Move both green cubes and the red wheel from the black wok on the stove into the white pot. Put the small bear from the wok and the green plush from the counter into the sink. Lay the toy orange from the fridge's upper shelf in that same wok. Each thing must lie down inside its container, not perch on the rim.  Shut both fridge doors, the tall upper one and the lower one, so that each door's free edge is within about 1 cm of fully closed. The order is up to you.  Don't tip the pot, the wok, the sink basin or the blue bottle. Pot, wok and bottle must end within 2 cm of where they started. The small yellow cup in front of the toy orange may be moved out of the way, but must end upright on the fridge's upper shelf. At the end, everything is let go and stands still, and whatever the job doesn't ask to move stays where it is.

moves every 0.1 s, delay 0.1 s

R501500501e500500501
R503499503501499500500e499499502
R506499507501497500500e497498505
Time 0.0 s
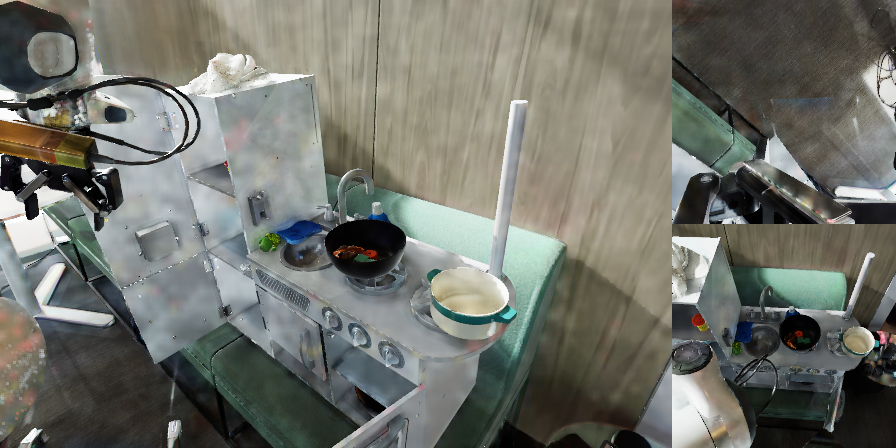C525 R395566381475597504404475490090e424468264

R510498511502495499500e495497509
R516497517503493499500e492496514
R522496524504491499500e490494520
R526495530504489498500e489492526
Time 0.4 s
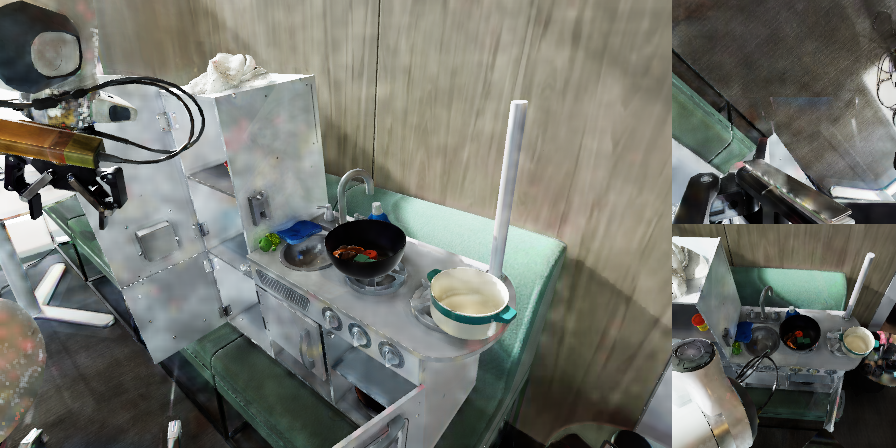C525 R397566382475597505404476486090e423468265

R529495535504487498500e488491533
R532496538504485498500e488491538
R536497541505483498500e488491542
R540498542505482498500e490492545
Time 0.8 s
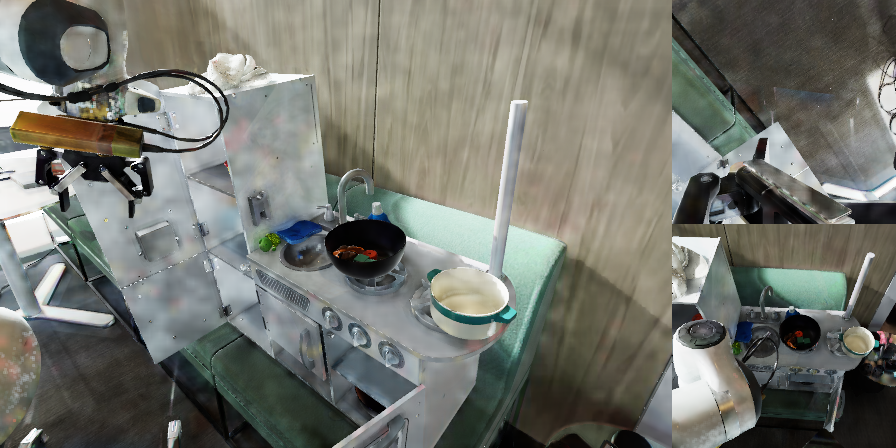C525 R405564389476597507406478473090e421467270

R543498543505481498500e492493547
R545499544505480498500e495494549
R548500545506479498500e498496551
R551501544506478499500e501497552
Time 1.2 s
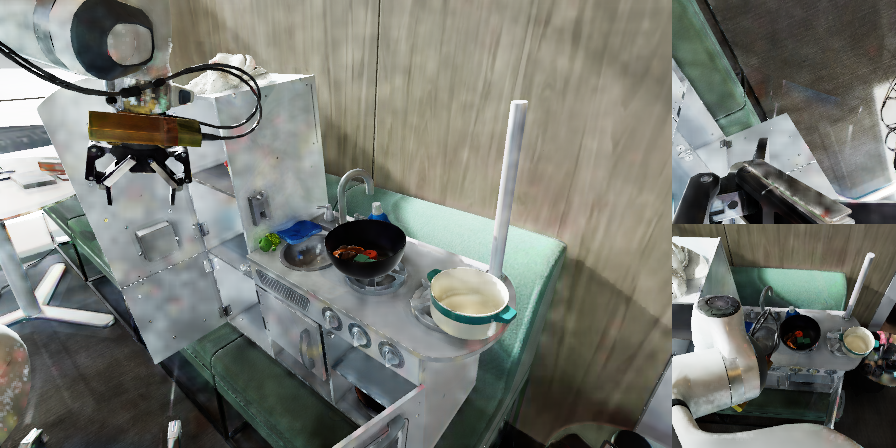C525 R419564399478597508412484456090e419465280

R555502543506478499500e505499553
R558503542506477499500e510501553
R561504541507477500500e514503552
R563506539507477500500e518505551
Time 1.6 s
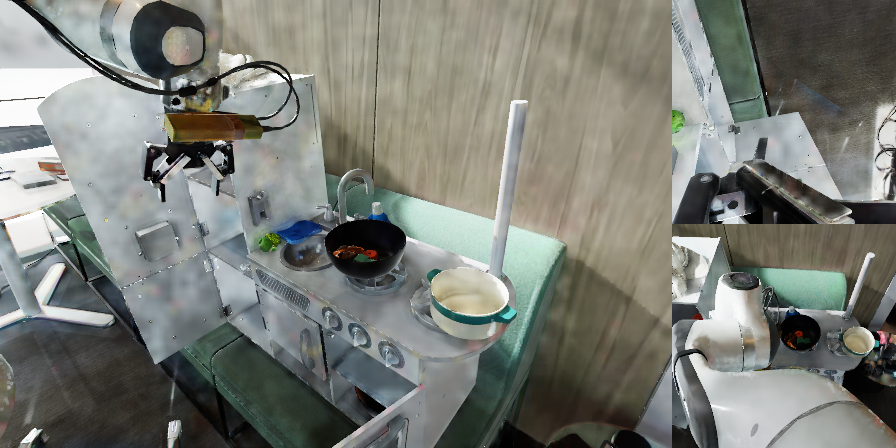C525 R436565408479597510423490437090e420465291

R565507536507477500500e522507550
R567508533507477500500e525509547
R568509530508477500500e528511545
R570509527508477500500e531512542
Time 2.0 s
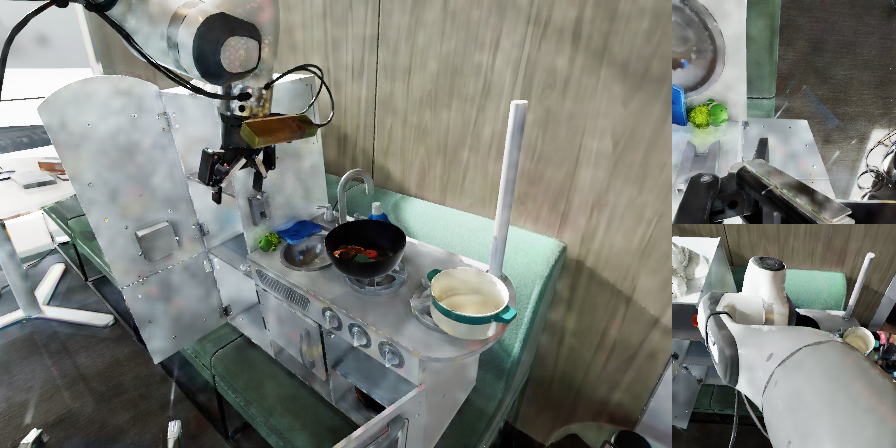C525 R456568415479597512439497421090e425466302

R571510523508478500500e533514538
R570510520508478500500e535515535
R566511517508479501500e537516531
R562511515509480501500e537517527
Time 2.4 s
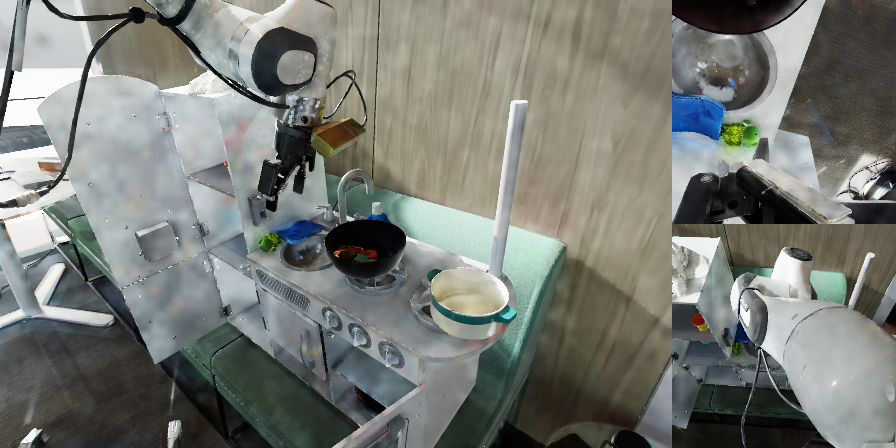C525 R478572419480597514457504410090e432469311

R559510512508481501500e536517523
R555509510508482501500e535517520
R551508509508484501500e533517517
R546507507508485502500e531516514
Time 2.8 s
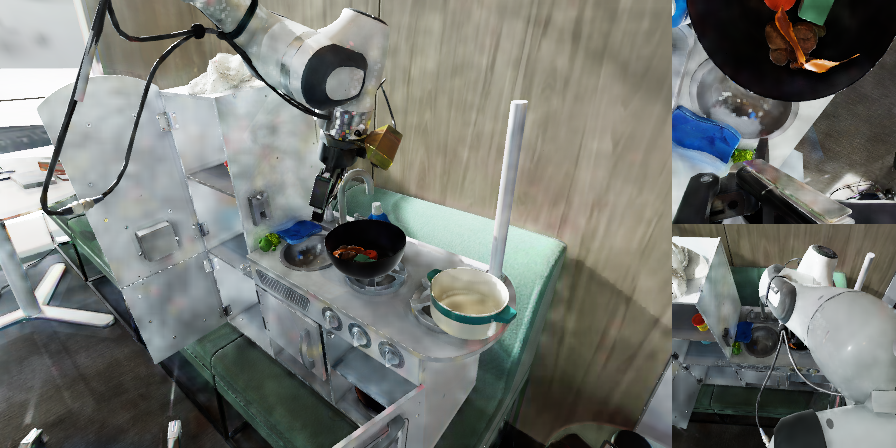C525 R496576419479596517473511404090e441473317

R540506506507487502500e529516512
R535505506506488502500e526514510
R528503506506490502500e523513508
R521501507505492502500e519511506
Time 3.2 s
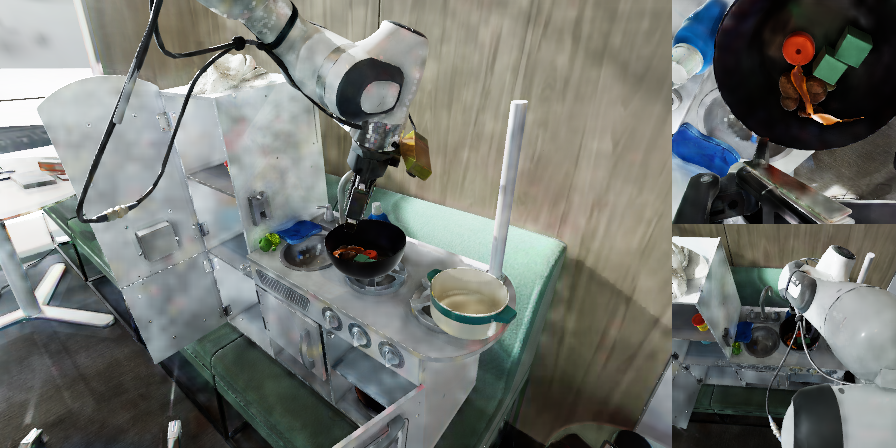C525 R509580417479596520485517403090e448476319

R513499507504494503500e514508505
R506497508503496503500e510506504
R502495508503497503500
R500495508502497503500
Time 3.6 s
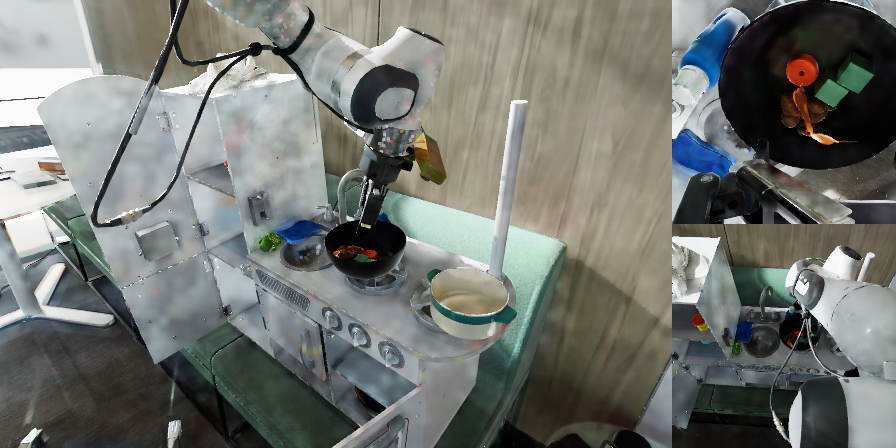C525 R513581417479596521489519402090e450477320

R500495507502498503500
R500495507502498503500
R501496506502499503500
R502498504
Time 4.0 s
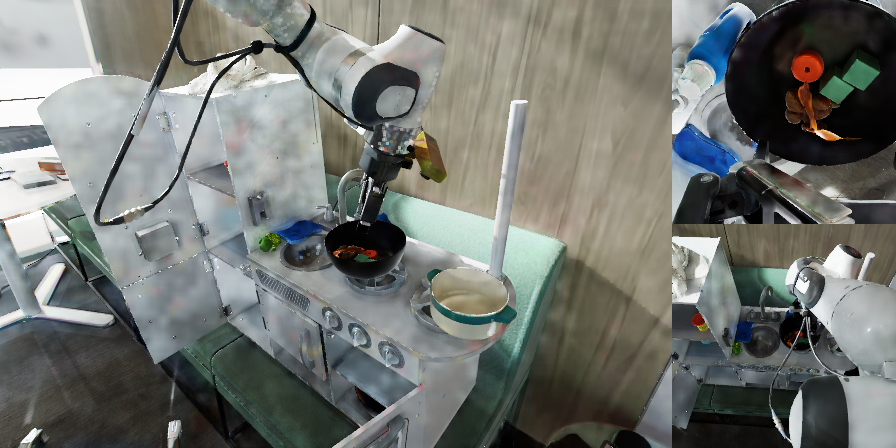C525 R513580418477595521490520402090e451478320

R501500502
hold
hold
hold
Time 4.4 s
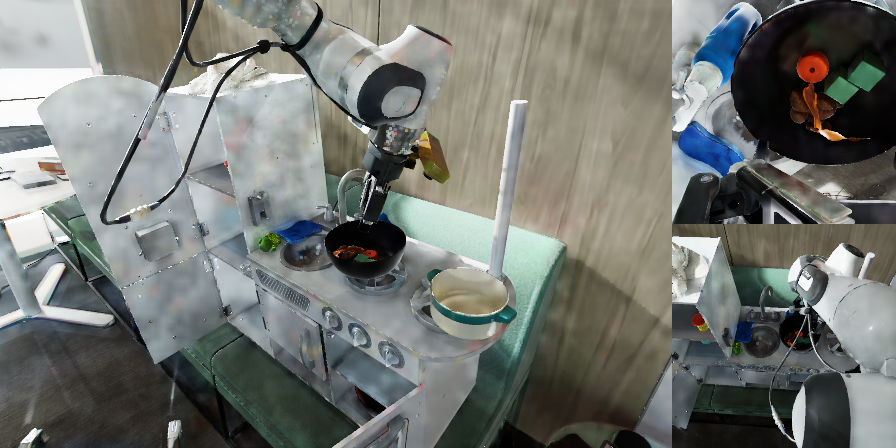C525 R513580419475594522490521403090e452478320

hold
hold
hold
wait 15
R497511501498501500482
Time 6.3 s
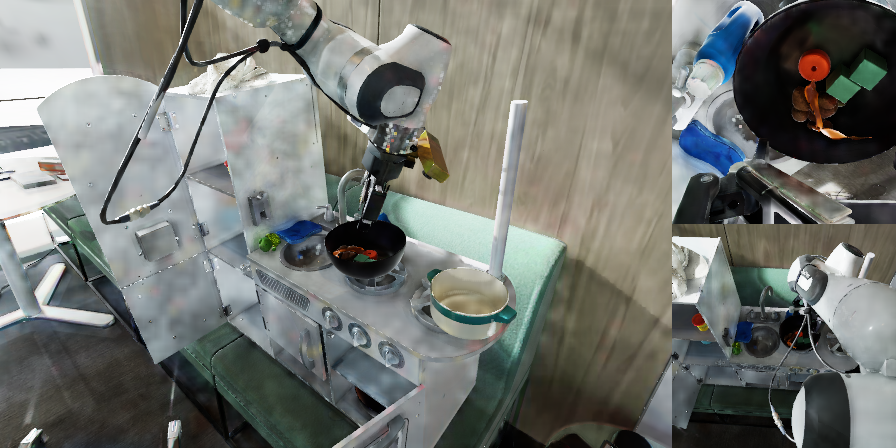C525 R513579419476594522491521403090e452478321

R495522503497503500482
R494532505496504501485
R494540509495505500494
R497544512496505499500
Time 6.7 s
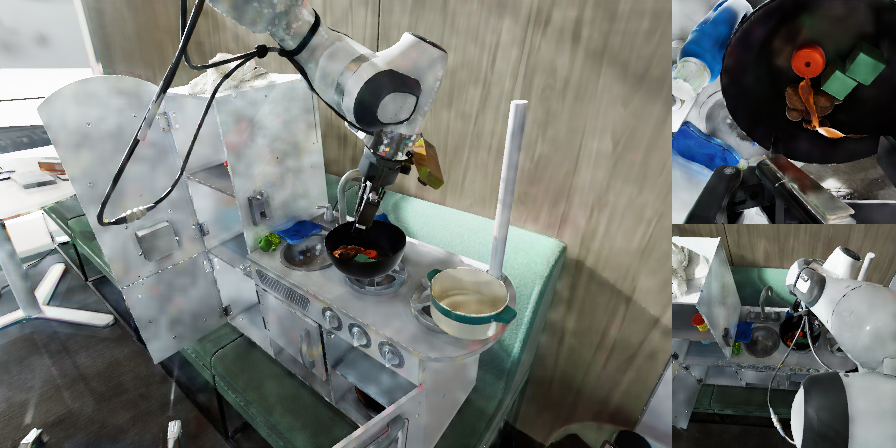C525 R511583419474594521488518402072e452479321

R499543512496504498500
R502534509497503497500
R505522507498502497500
R507512504499501496500
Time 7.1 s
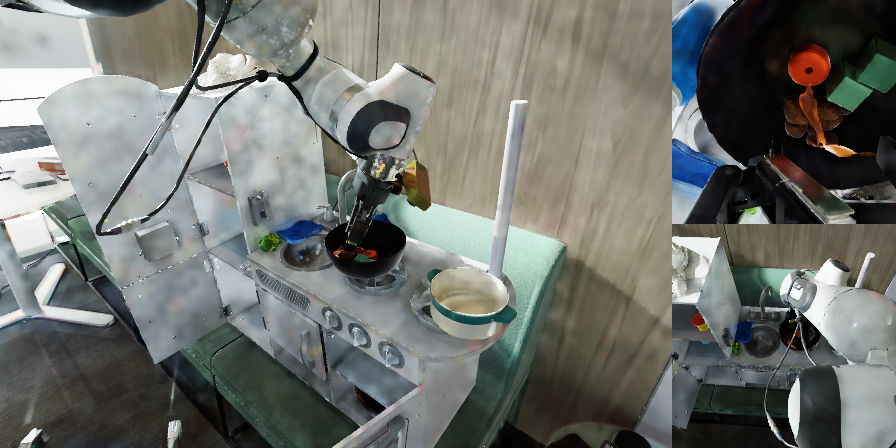C525 R508593421473594519484515402072e454482325

R508507503499500496500
R508505503499500496500
R507505503499500496500
R507505503499500496500
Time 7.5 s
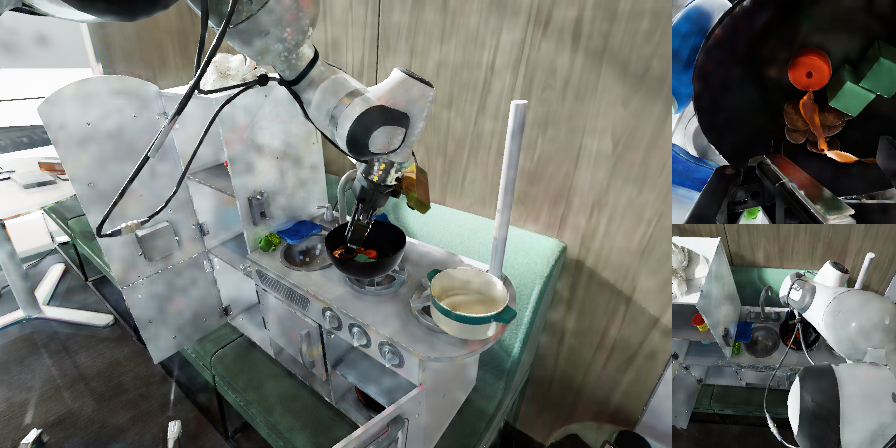C525 R508594421474595519483515403072e455482326

R504512504
R500517505
R498520504
R499516503
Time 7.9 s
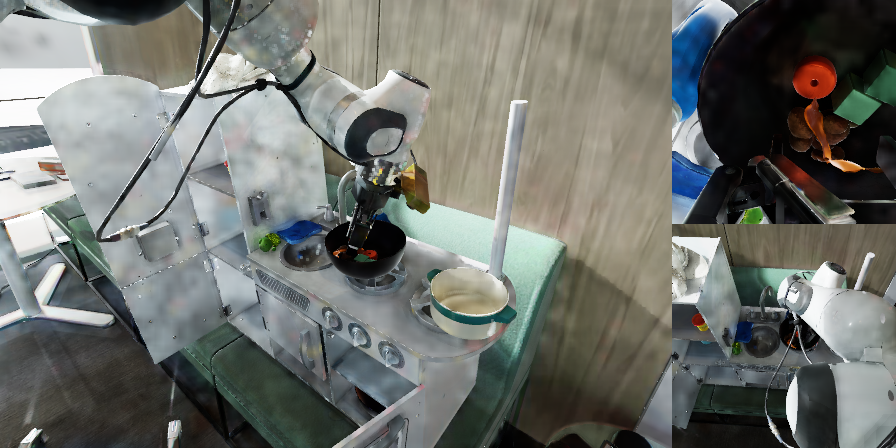C525 R509596422476595518484515402072e455483326

R499513502
R500511502
R499510502
R499511502
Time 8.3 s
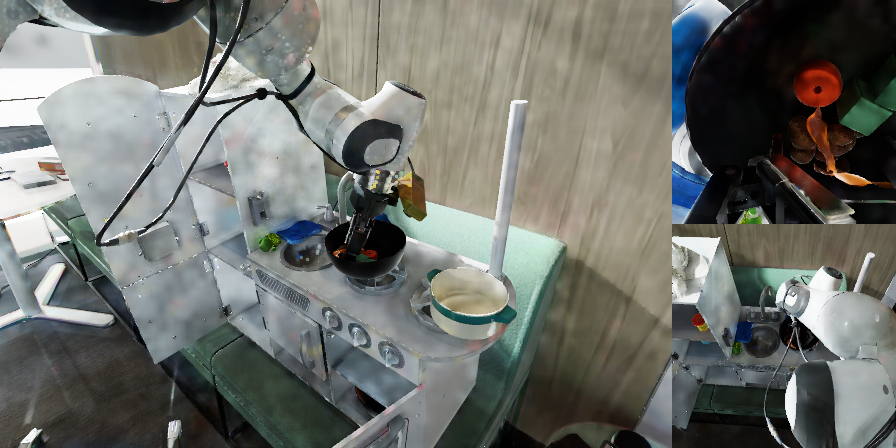C525 R508600423476595518484514402072e456484328

R498512502
R498511501
R499508501
R499505501
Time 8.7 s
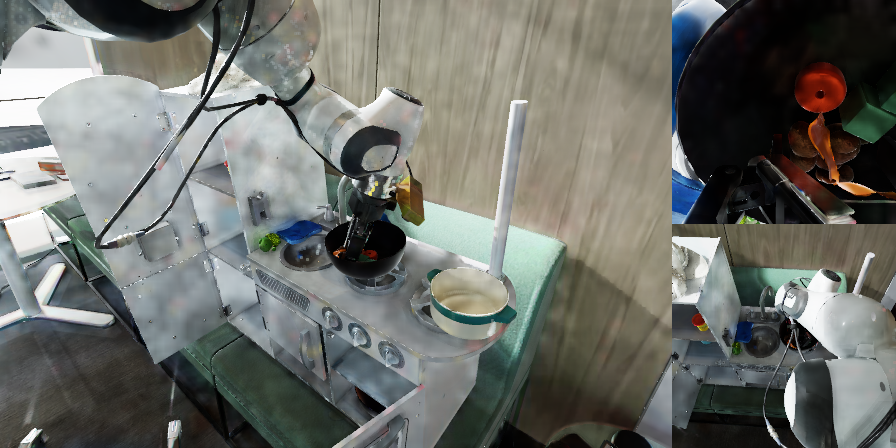C525 R508603424476595518484514402072e456485329

R500503501
hold
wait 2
R500502500500500501460
R500501500500500501460
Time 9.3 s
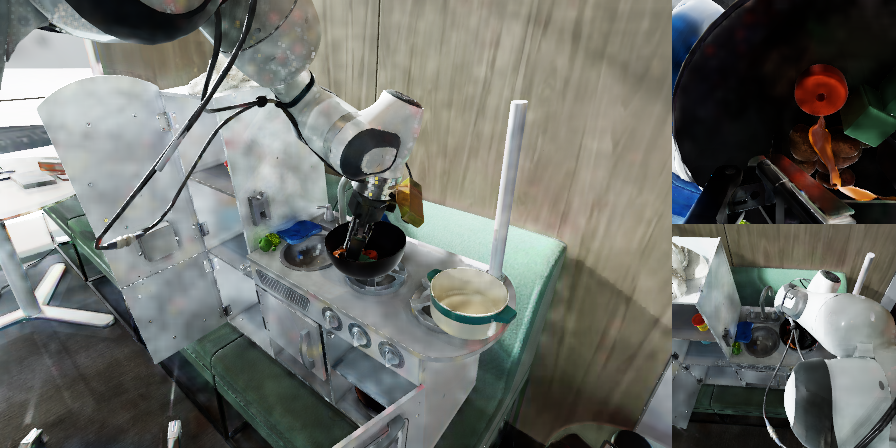C525 R508604424476595518483514402070e456485329

R500500500500500500460
R500499500500500500460
R500499500500500500460
R500499500500500500460
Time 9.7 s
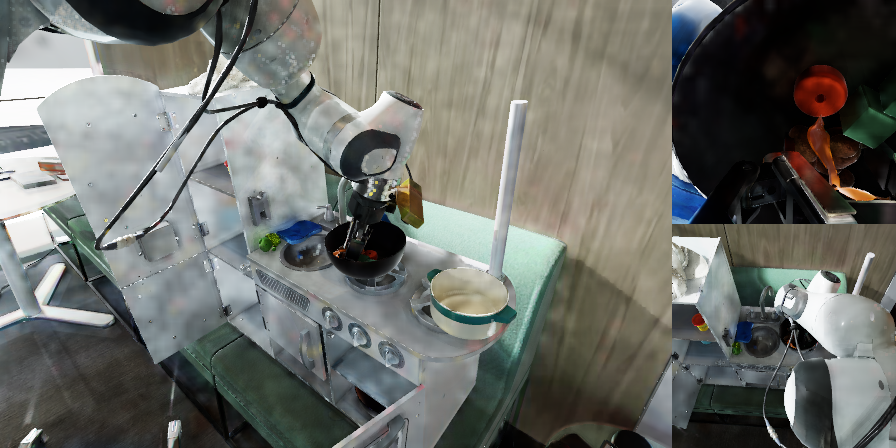C525 R508604424476595518483514402055e456486329

R500500500500500500460
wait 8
R500486499
R501472497
R501459496
R500448494
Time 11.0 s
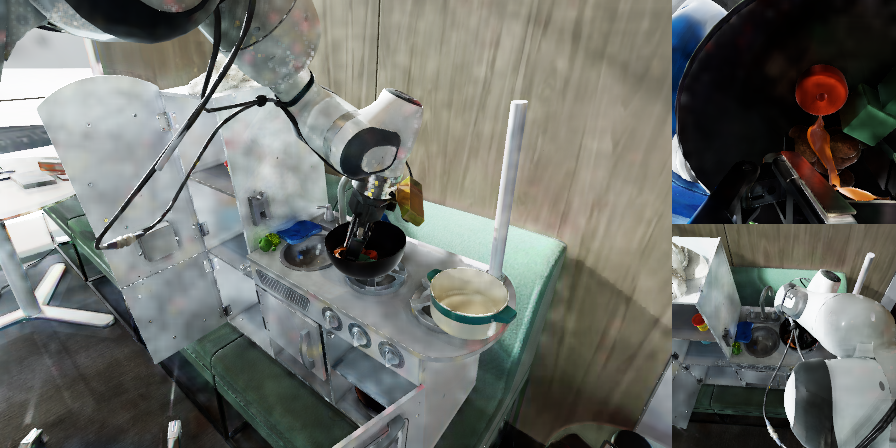C525 R508602424477596518483515403055e456485328

R495445496499501500490
R490446499498503499490
R480461508496507497490
R471476517494510494490
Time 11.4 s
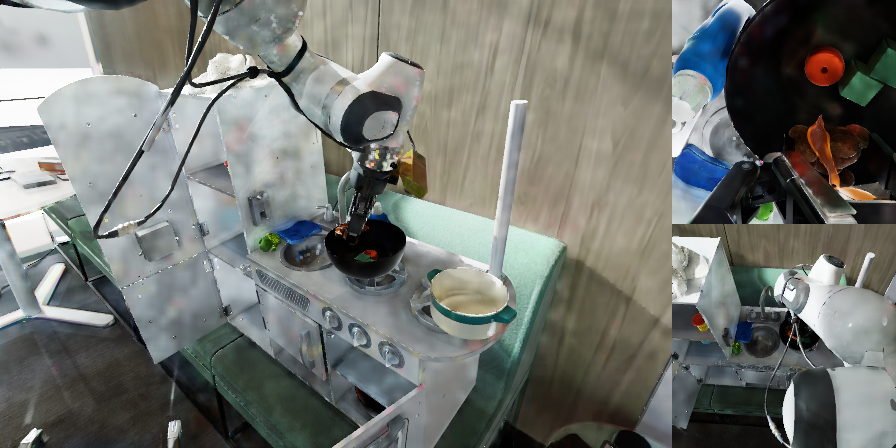C525 R509588425480596520481516403055e452481325

R464492524493511493490
R463503528493512491490
R467509529494513490490
R471512528495514490490
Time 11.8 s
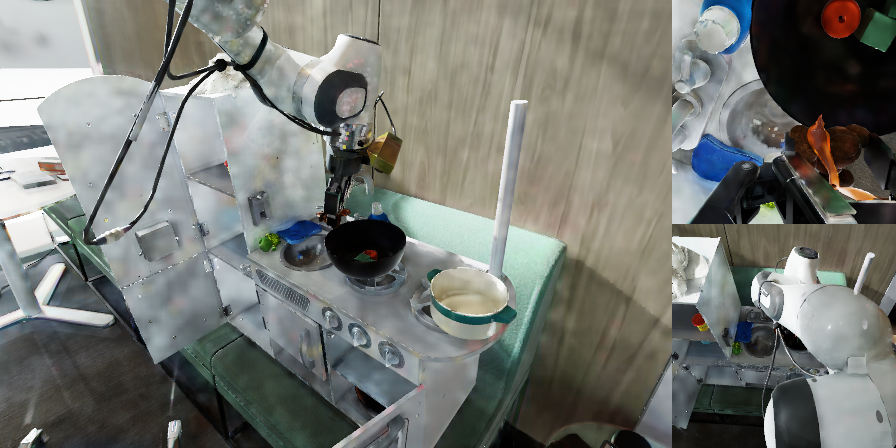C525 R499585433490598515472511405055e446479327

R476517527495514490490
R479520527495514490490
R484527526496512491490
R488531526496511492490
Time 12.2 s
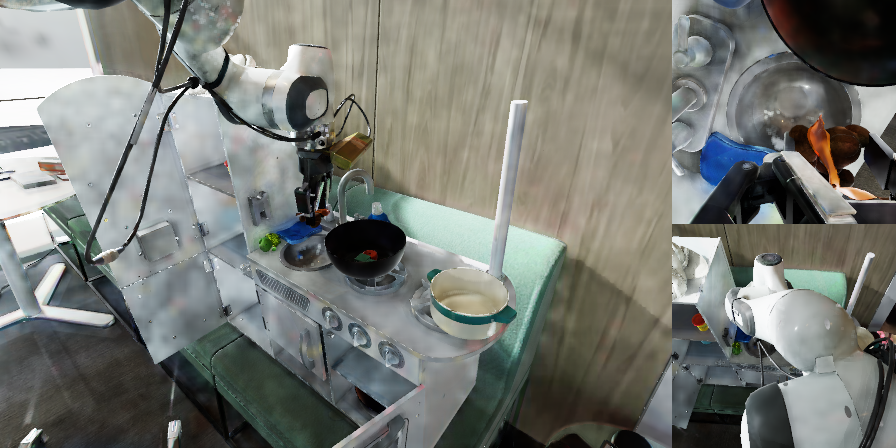C525 R489589440501599510460510409055e442481332

R496537522497508494490
R503541519498506495490
R509544515499504497490
R512545512500502498490
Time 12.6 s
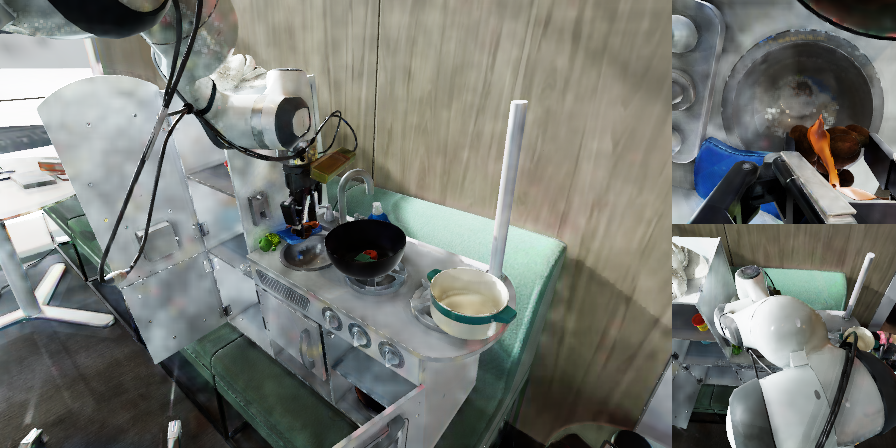C525 R484600445507600507454509412055e441486339

R512531509
R511528509
R510523509
R509522508
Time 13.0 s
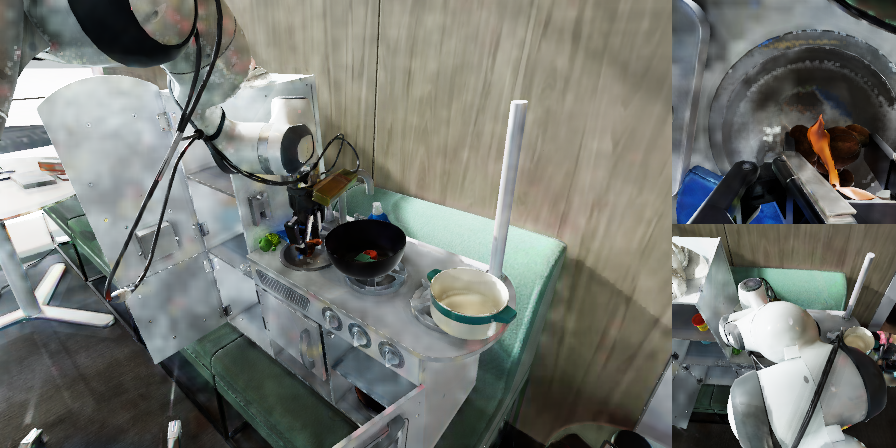C525 R486612446507599507453509412055e443491344

R508517507
R508515507
R507513507
R507512507
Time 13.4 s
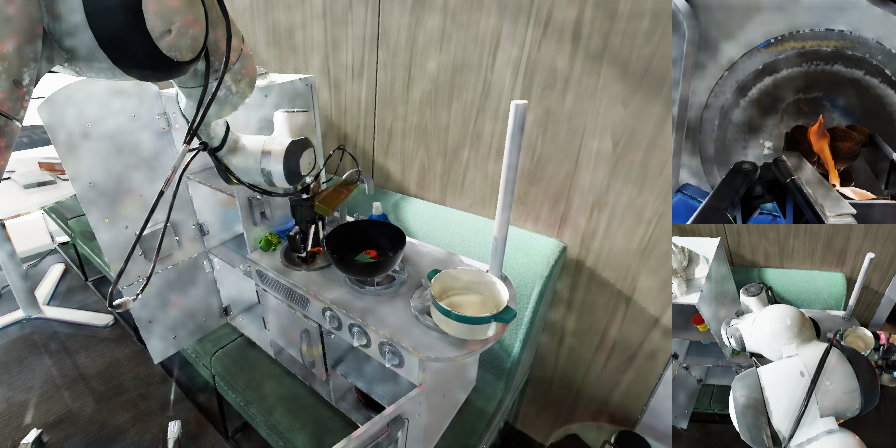C525 R486618447507600507453509412055e445494346

R507511506
R508511506
R508510506
R508510506
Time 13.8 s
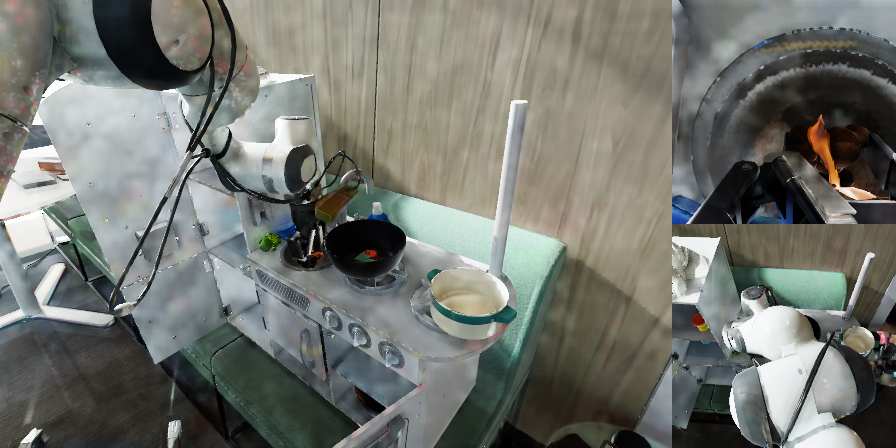C525 R486621447507600507453509412055e445496348

R507508506
R507506506
R507503506
R507501505
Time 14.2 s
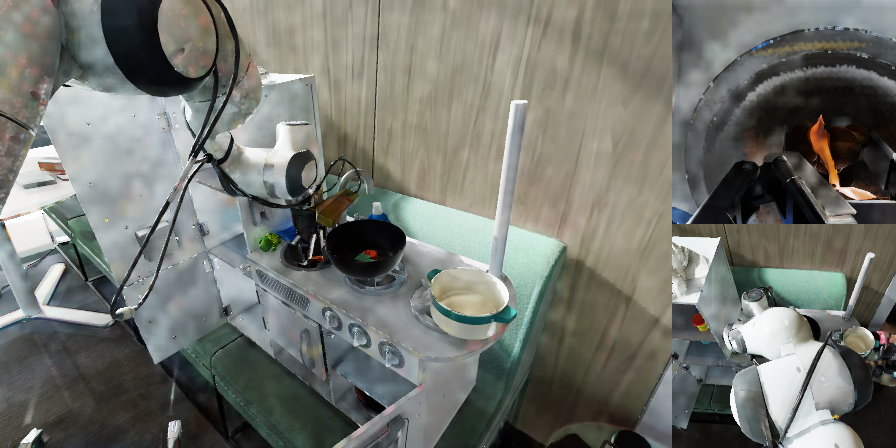C525 R487624448507600507453509412055e446497349

R506500505
R506499505499500498514
R506499505499500498511
R505500504499500498511
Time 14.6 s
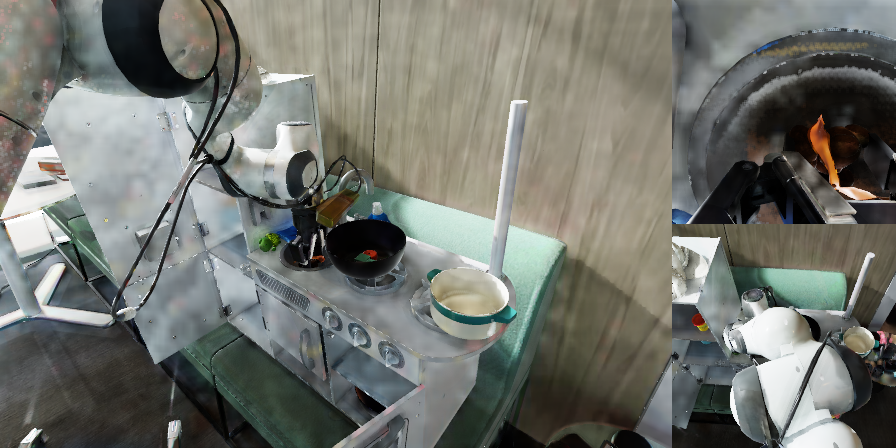C525 R487623448508599507453510412058e446498349

R503501502499501499505
hold
hold
R500500497
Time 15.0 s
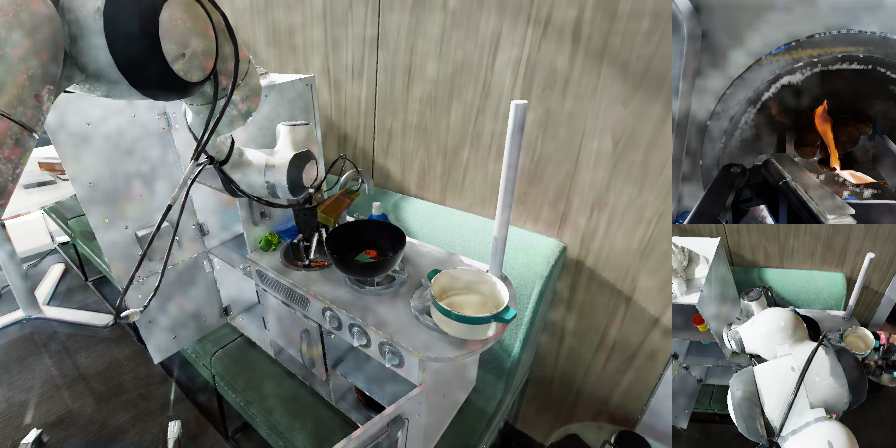C525 R488624449509599507453511413066e445499350

R499499497
R499499497
R499498498
R499498499
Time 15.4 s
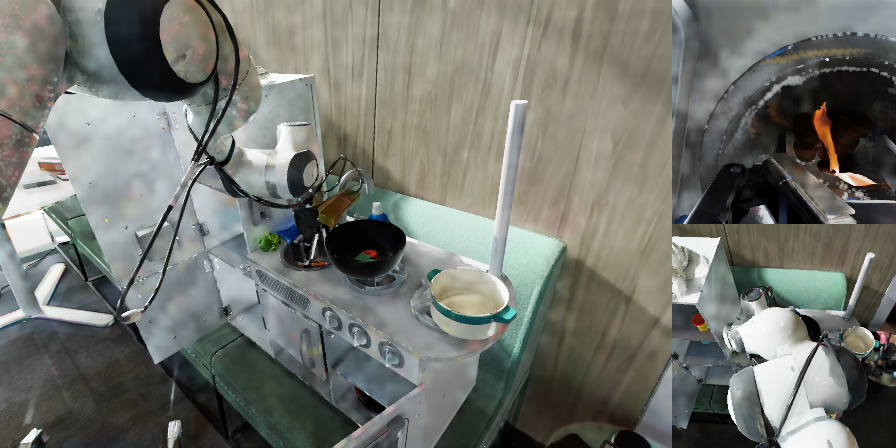C525 R488624449509599506452510413066e445499350

R499498499
R499499499
hold
hold
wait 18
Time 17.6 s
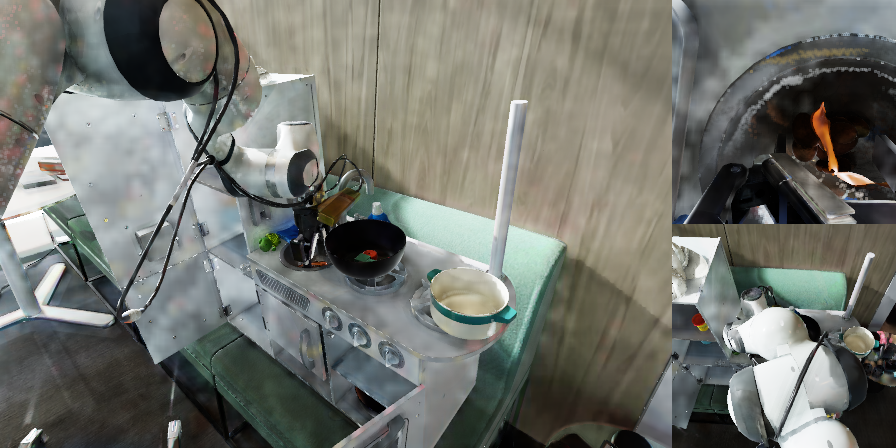C525 R488624449509599506452510413066e445498350

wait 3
R498485500
R497471499
R496457497
R495450495
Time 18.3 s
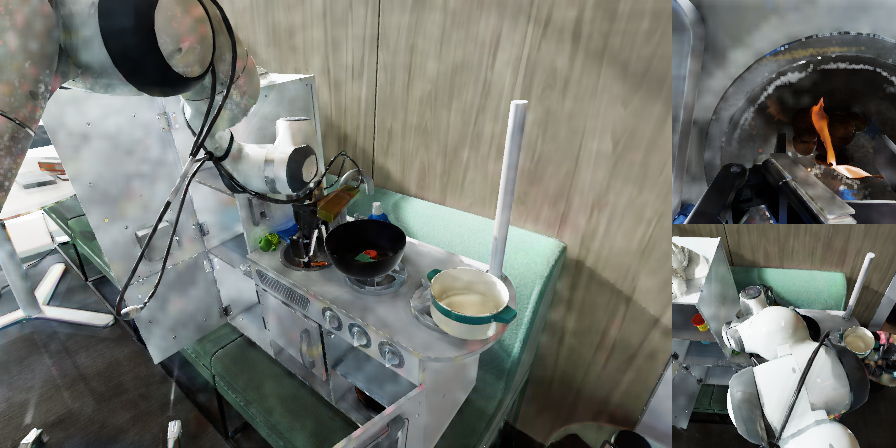C525 R488620449509599506452510413066e444496349

R495448490500503501482
R495450487501507501482
R497455480501514502486
R498459476502519502495
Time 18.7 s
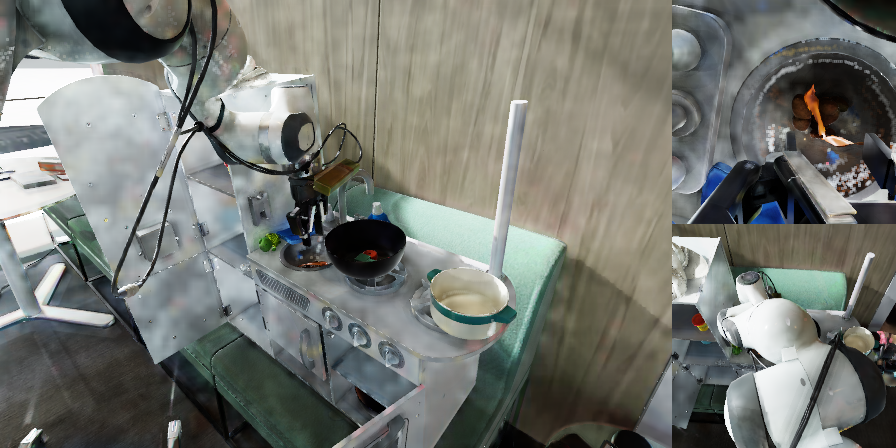C525 R487604447510599506449511415051e442489342

R501466471502523502500
R503470469502525502500
R504475469502527503500
R504478470503528503500
